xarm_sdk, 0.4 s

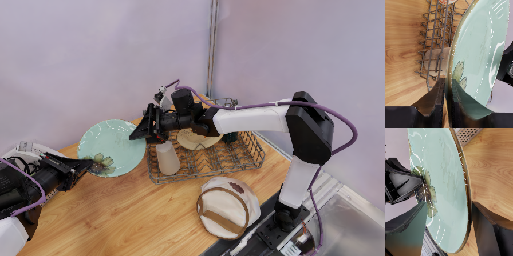R 409 -15 239, 61 74 -27, 18 -46 -87, 46. L 414 144 221, 68 -67 -30, -14 -51 85, 7. Camera -47 89 684, 60 -41 -68, -57 -82 0
right.set_servo_cartesian([409.3, -14.8, 238.6, -107.2, -24.8, -32.2])
right.set_gripper_position(462)
left.set_servo_cartesian([414.4, 143.8, 221.3, 109.4, -26.2, 36.2])
left.set_gripper_position(69)

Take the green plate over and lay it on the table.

right.set_servo_cartesian([375.6, -73.2, 242.3, -110.9, -27.2, -29.4])
right.set_gripper_position(466)
left.set_servo_cartesian([412.1, 143.4, 226.6, 108.5, -26.9, 36.0])
left.set_gripper_position(0)
